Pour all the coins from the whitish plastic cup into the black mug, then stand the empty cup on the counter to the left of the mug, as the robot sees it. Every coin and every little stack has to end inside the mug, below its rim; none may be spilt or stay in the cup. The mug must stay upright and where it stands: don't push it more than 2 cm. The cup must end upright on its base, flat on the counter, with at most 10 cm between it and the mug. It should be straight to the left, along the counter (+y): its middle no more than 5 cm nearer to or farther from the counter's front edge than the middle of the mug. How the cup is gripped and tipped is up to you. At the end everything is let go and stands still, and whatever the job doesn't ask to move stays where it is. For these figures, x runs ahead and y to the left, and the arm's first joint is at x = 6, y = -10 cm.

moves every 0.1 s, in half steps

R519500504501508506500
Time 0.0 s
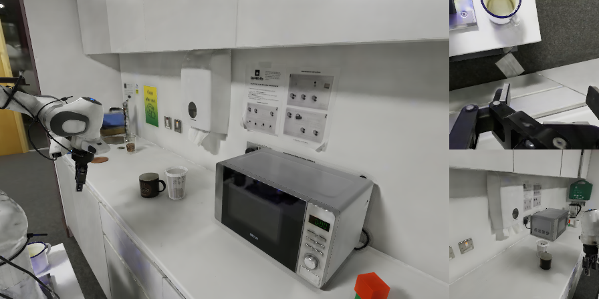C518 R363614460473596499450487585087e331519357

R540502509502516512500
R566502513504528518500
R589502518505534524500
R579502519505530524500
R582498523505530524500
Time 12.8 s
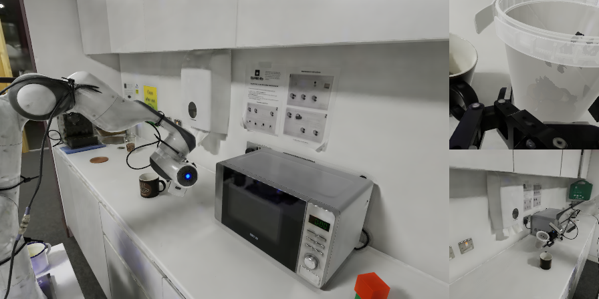C518 R451613511477534591585461536080e385520403

R510476527518512451490
R511482525514510458490
R511484523511510462490
R511486519508508471490
R511488521508508471490
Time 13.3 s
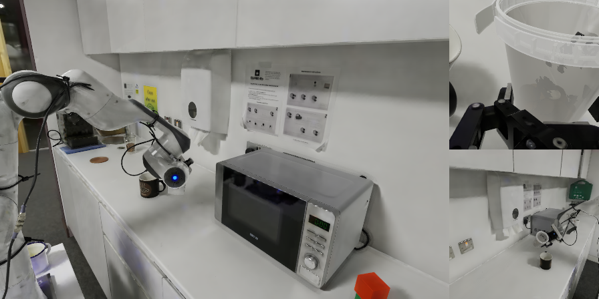C518 R453611514489529595574439527080e382518403

R511488521510508468490
R509490519507506477490
R504492514504504485490
R504492512501504492490
R505492509499504494490
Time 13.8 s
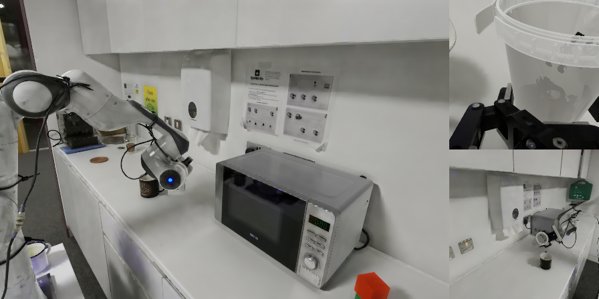C518 R454611515494526596568430523080e381518403

R505492509
R503492510
R501492510
R503494508
R503496506
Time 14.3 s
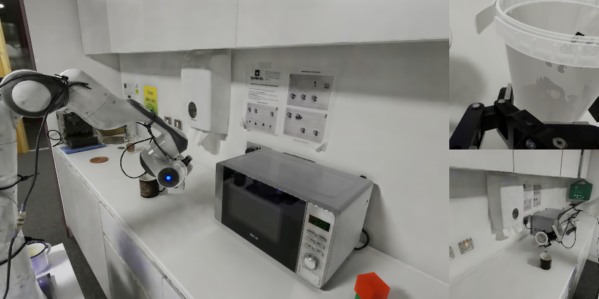C518 R453610516496527596567429523080e381518403

R505498503
R504500501
R504500501
R504500501
R504500501
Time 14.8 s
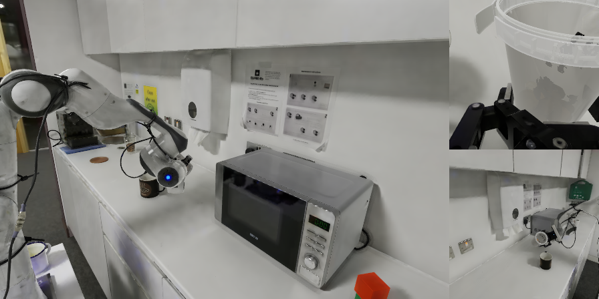C518 R454610516496527596567429523080e380518403

R504500501
R504502501
R504502501
R502502502
R502504502
R502504502
R502504502
R502504500
R502504500
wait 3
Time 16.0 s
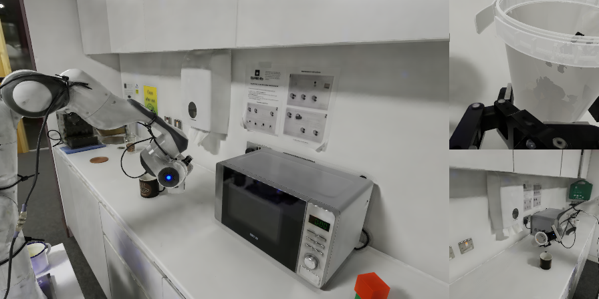C518 R454610517496527596567429523080e381518403

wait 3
R498498498503500494490
R494500499506500485490
R486498502510500472490
R474500504515498462490
R463500507516498455490
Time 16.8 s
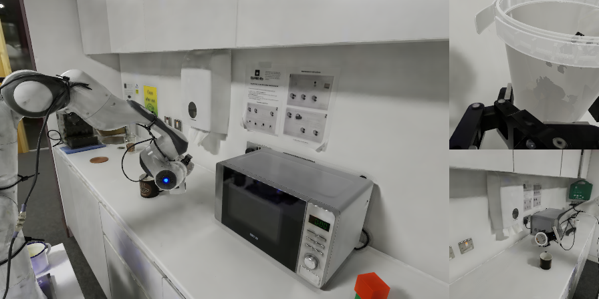C518 R455609518501523597556419519080e381518403

R455496508518496451490
R455490508518496451490
R456484506517496449490
R460480499518498451490
R461478493518498451490
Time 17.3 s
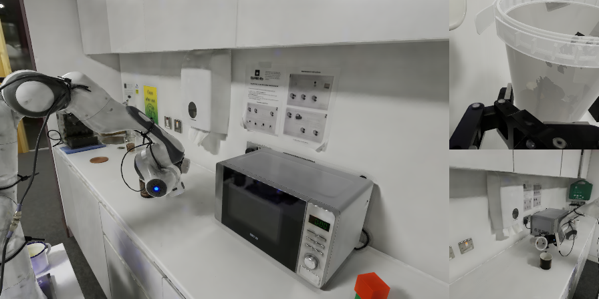C518 R451608520505512599529405510080e380518404

R462478489516498455490
R462476485515498460490
R464474485513498464490
R466472485514498468490
R467472482512498472490
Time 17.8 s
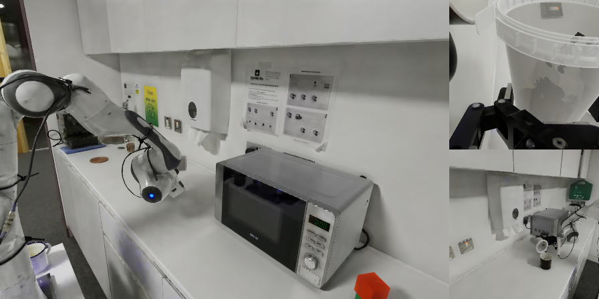C518 R448607520506503600505400503080e380518404

R467472482511500474490
R471474482509500479490
R471474482509500481490
R471474482508498483490
R471474482508498485490
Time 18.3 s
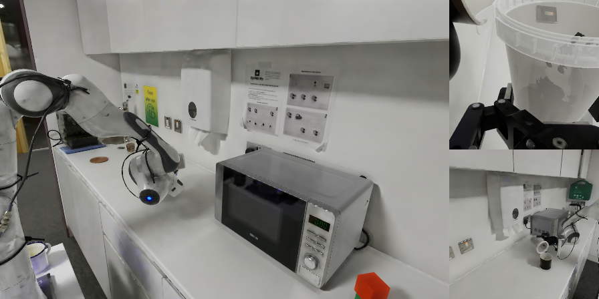C518 R446605520506499600493400499080e380518403

R473476481508500485490
R473476481508500485490
R473478481508500485490
R473478481508500485490
R473476481508500487490
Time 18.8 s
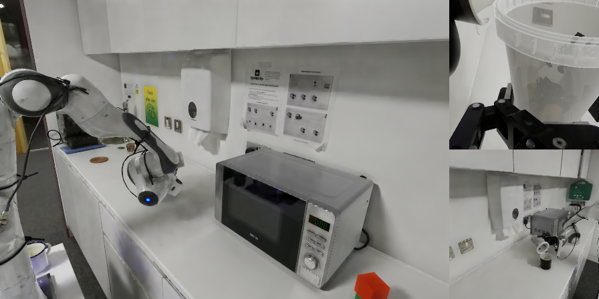C518 R445603519506495600485401496080e379517403

R473476481508500487490
R473474479508498487490
R473474479508498485490
R473476479508500485490
R471476480506500485490
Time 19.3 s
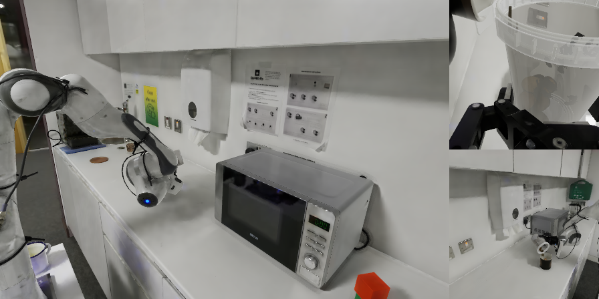C518 R444601519505492600477403493080e379517402

R471478480506500485490
R469478480506500485490
R467478480508500483490
R467478478510498483490
R465480479509498479490
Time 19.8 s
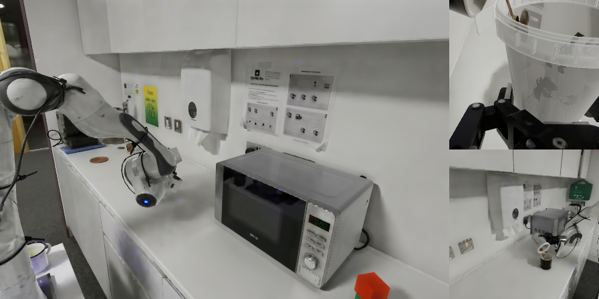C518 R442598518504488599468406490080e378517402

R463480477509500477490
R465484477507500479490
R465484477507500481490
R469488478506500485490
R475492479503500492490
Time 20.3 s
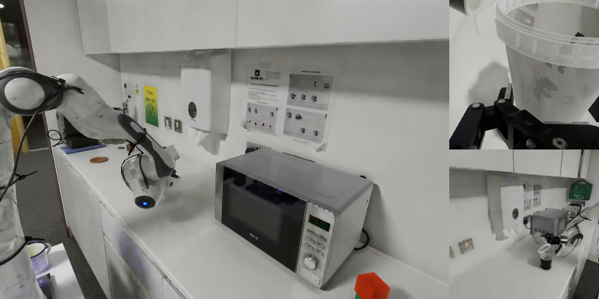C518 R439596518502483599457411486080e377516401

R477496481
R479496481
R479496483
R479496483
R482496484
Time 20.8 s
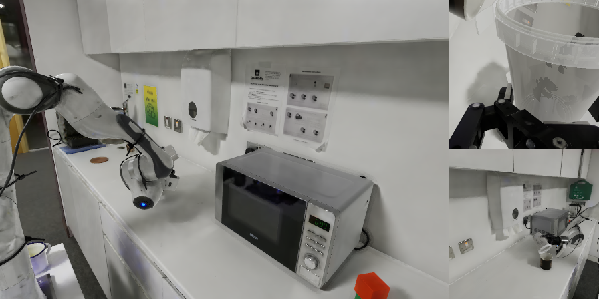C518 R438595516502483599456411486080e377516400

R488496487
R493498493
hold
hold
R501502504
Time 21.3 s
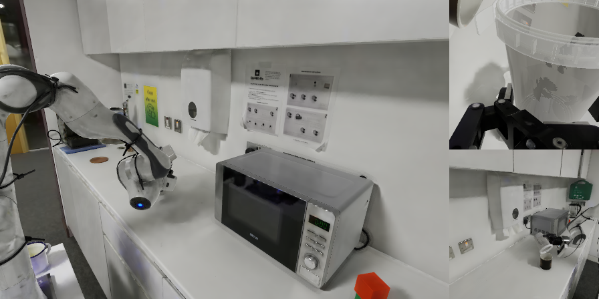C518 R436595515502483598456412486080e375515399

R503502504
R491502507497500508490
R482502513495500519490
R464502517489500536490
R447500523482500547490
R433496525479500553490
R427492524480500557490
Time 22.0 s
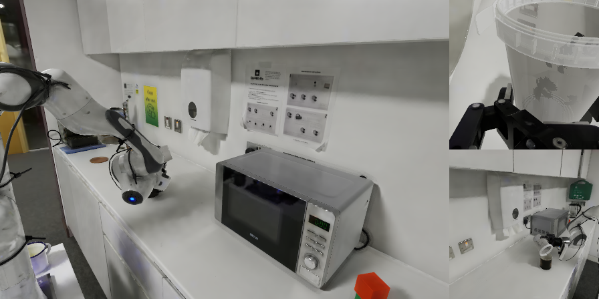C518 R430596519505490599475404491080e370514397

R424494520480502559490
R424498518480504559490
R424502518478504560490
R424504520478504560490
R426506520480506559490
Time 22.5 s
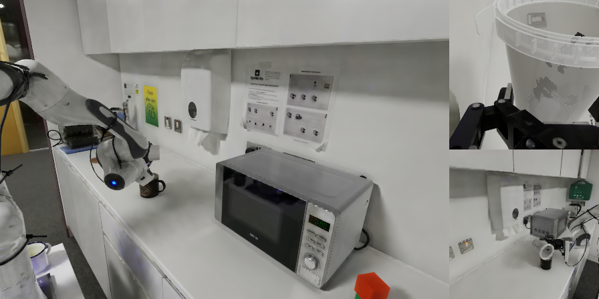C518 R415596523507503600509400503080e360512391

R428508520480506559490
R432512521482508561490
R435514523482508561490
R441514524482510561490
R443516528482510559490
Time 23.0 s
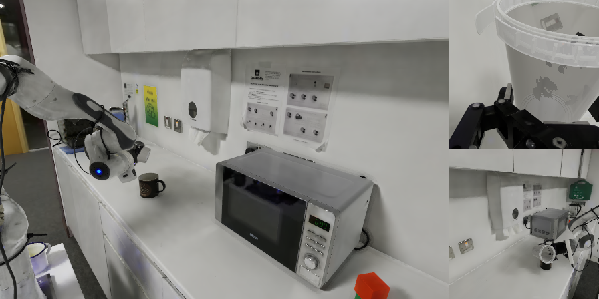C518 R402599526506516599543411512080e356511388

R447518529482512559490
R449520529482512561490
R455524528482514561490
R459530528484514561490
R464536529484516561490
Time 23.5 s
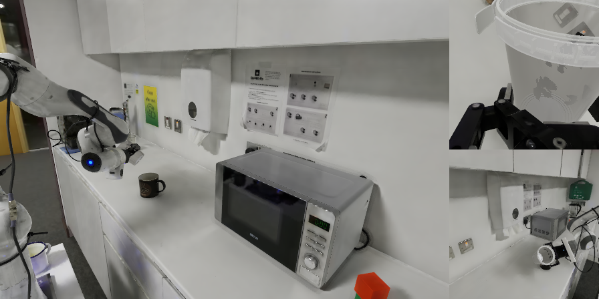C518 R392602528505526596572432515080e355511389

R468544529484516561490
R472550530486518560490
R476552530486518560490
R479556527488518560490
R481560527488520560490
